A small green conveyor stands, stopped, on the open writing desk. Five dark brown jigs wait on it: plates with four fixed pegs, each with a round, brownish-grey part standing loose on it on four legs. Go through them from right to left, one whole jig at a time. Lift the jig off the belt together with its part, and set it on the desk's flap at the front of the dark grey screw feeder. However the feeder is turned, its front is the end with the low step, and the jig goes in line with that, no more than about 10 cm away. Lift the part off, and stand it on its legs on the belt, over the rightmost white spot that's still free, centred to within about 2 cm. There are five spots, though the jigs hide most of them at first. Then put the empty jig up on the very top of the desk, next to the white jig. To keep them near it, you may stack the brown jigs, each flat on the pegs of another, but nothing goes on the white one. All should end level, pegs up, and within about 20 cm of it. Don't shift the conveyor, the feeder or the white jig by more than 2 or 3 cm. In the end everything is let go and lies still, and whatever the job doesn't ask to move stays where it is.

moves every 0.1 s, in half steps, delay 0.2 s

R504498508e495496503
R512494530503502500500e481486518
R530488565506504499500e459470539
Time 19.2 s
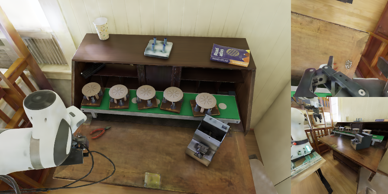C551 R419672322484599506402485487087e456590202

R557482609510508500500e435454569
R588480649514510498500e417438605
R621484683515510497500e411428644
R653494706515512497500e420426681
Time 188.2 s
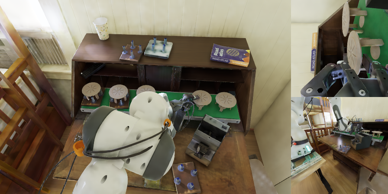C551 R558700404589513544488599494035e484602298

R438472459489508504500
R445470456477518513500
R454466456467522519500
R457464461460520525500
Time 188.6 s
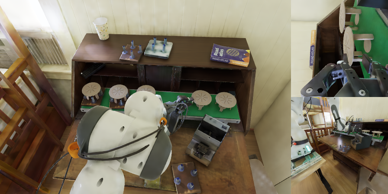C551 R550701401589516542486599491035e481600296

R465464457459516529500
R470464454460514532500
R477466449460514535500
R481466444461512536500
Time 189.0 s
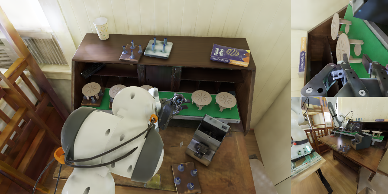C551 R545699395590534527473593476035e476594292

R486466440463510540500
R489466437466508542500
R489466433470506545500
R490466429473504547500
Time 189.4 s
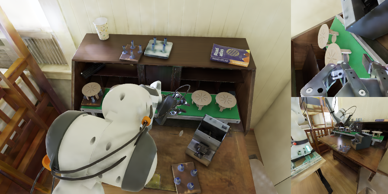C551 R542697387584554510454580461035e473589287

R490468423477502548500
R489472417480502548500
R488474412484500549500
R487478410487498551500
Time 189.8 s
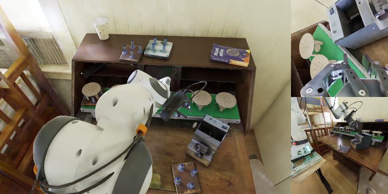C551 R542694376568573497434559454035e471585280

R487482408492498552500
R487484408497498552500
R487490408503498551500
R485494409509498550500
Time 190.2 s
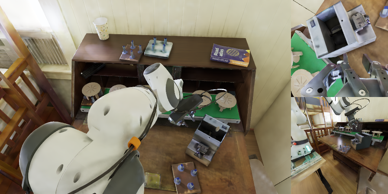C551 R541694362545588488420534451035e468581274

R485498409515498548500
R487502408520498546500
R485506409524498544500
R484508411529500541500
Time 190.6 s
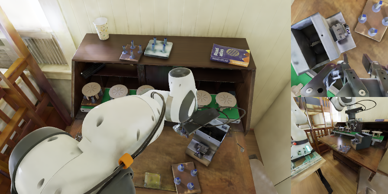C551 R540695348518598489412511453035e465579268

R482512414533500539500
R479516417535502536500
R477520420539502531500
R475522422542504531500
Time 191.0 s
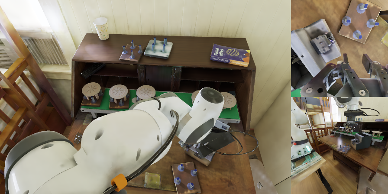C551 R538699335493600502411495455035e463578264

R473524425546506526500
R473526428548506523500
R471528434552508518500
R470528441552508515500
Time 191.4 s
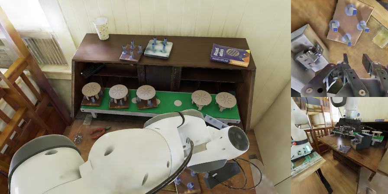C551 R535706322476595522411488457035e464577261

R479516463539506508500
R483516474535506505500
R486514486534504502500
R486514489534504502500
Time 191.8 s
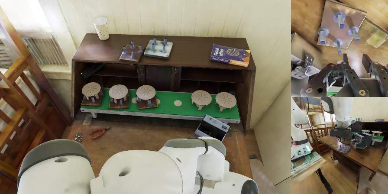C551 R531712312470585543409489459035e466577258

R492512488530504501500
R496510492526504500500
R500508497524504499500
R500506503524504499500
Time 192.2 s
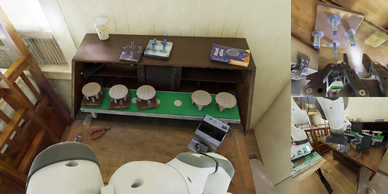C551 R528716308470578555408492460035e468578257

R502504504522504497500
R502504504522504497500
R503504502522504497500
R505502504521504496500
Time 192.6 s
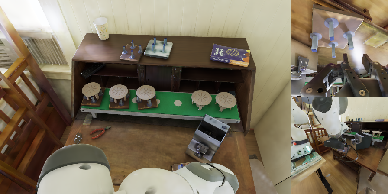C551 R527719307471573562408495462035e472579256

R506498505517504495500
R508492506511502496500
R509488507508500496500
R511486509508500496500
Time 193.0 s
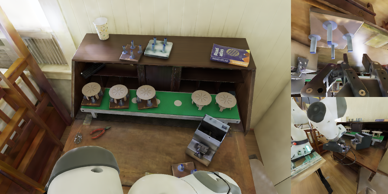C551 R526721307472569567407497464035e475580255

R511484509508500496500
R512486507505500497500
R511488506
R509490505
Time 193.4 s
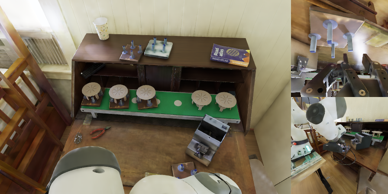C551 R526721307472567568407499463035e475580255

R505494504
R500496503
hold
hold
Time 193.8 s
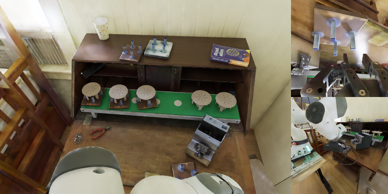C551 R528720308473567569407500463035e475580255

hold
hold
hold
hold
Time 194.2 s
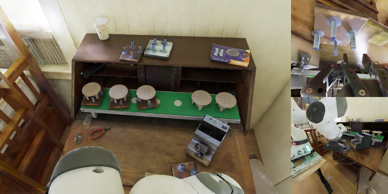C551 R528719308473567569407500463035e475580255

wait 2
R492514507
R488526516500498500500
R484540523
R484550526498494499500
R489550520498494499500
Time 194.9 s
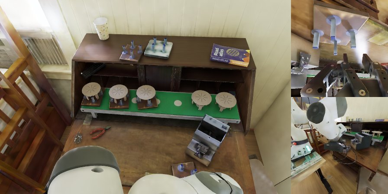C551 R527719309473566570407500463035e475580255

R494550518
R499548514
R503546515
R504542514
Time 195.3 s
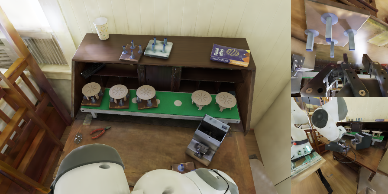C551 R524723312471566570408500462035e477581257

R506540515
R508540516
R508540516
R509538515
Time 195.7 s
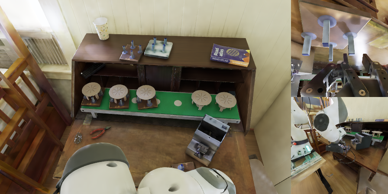C551 R522726314471566570408500462035e479582258

R510532510
R512528507
R513524506
R513524506
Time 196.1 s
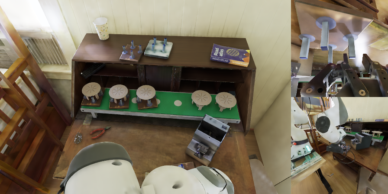C551 R522728315471566570408499462035e481583258

R513524506
R509520505
R508516503
R504508501
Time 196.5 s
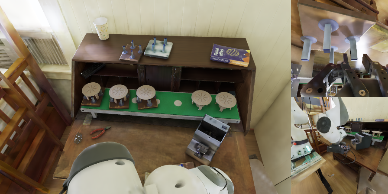C551 R523729316471566569408500461035e482583259

hold
hold
R500494497
R500494497
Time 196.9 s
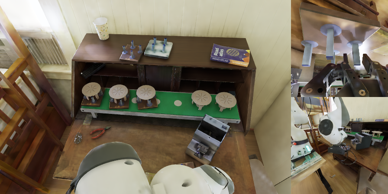C551 R523731316471567569408500461035e485585259

R500494497
R498494499
R498494499
R497496500
R496496499
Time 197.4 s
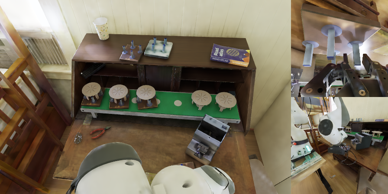C551 R524731316471567569408500461035e485585259

R496496499
R497496498500500500464
R497496498500500500464
R497496498500500500468
R497496498500500500478
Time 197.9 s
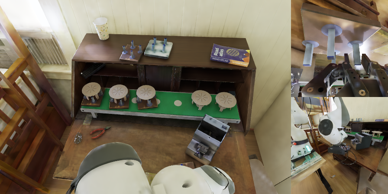C551 R524731316471567569408500461027e485585259

R504496501500500500486
R504494501500500500486
R504494501500500500486
R504494501
R504476501
R504456501
R504428501
R502404501
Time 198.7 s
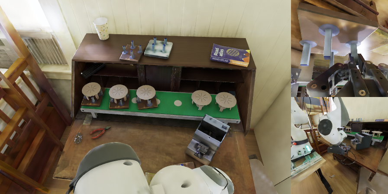C551 R523731316471567569408500461013e484584259

R495414503
R488434503
R483458499
R480474499
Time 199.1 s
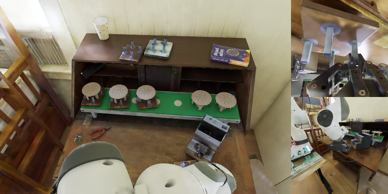C551 R526723316472568568408501461013e478581258

R482482501502500507490
R486482502503500505490
R490482503
R497482500
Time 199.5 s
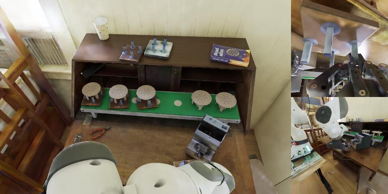C551 R524721316472568568408501461013e474580258

R500488500
R501494498
hold
hold
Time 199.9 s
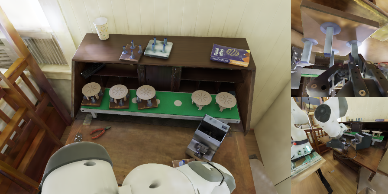C551 R523719316471567569408500461013e473579257

hold
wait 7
R501458498
R500414497500502500490
R496372492
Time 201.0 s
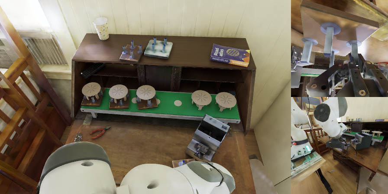C551 R523718316471567569408500461013e471579257

R493342487
R481330475
R471332466498504496490
R458342456498504496490
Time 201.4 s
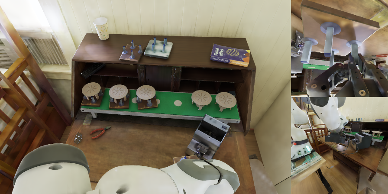C551 R524704315470566569408499461013e460576255

R453350450498504496490
R447358448
R443362447
R435364456500502497490
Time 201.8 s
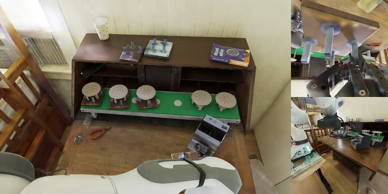C551 R519682309469566568408499460013e438575251

R429366464
R430382511
R436398554501504493490
R457430586501504493490
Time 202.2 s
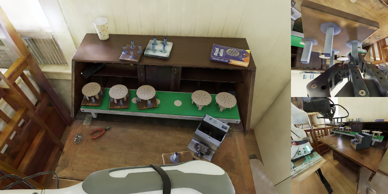C551 R508663302467566567409497459013e418580249

R475454608502506494490
R492470616505508497490
R512480617507510498490
R525484617507512498490
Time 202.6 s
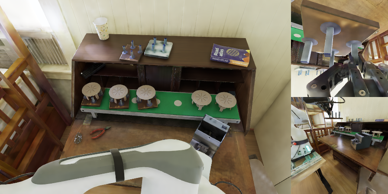C551 R499653311468568565409498458013e406586248

R532484617507514498490
R538484619507514498490
R541482622507512498490
R543478626507512498490
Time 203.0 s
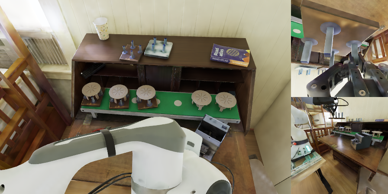C551 R497654325470569566408498460013e405586248

R546476629507512498490
R548476633508512499490
R548476633507510501490
R550476634507510501490
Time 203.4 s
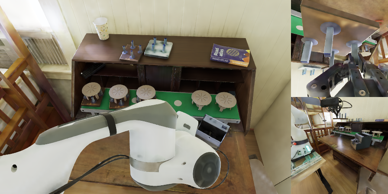C551 R499655338473569567407499463013e409584249

R550478637507512501490
R550478637509512502490
R549478638509512502490
R547478640509512502490
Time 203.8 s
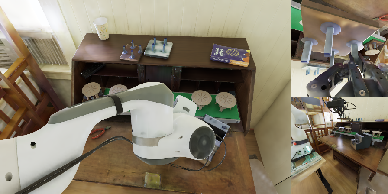C551 R501655352475570567406499466013e416581251

R547478640510512500490
R549478641510512500490
R548480643510512500490
R548480643509512502490
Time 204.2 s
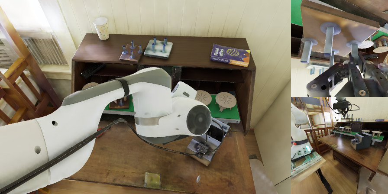C551 R504655366477570568405500469013e425578255

R548480643510512503490
R549482641509512502490
R550482639509512502490
R550484639507512501490
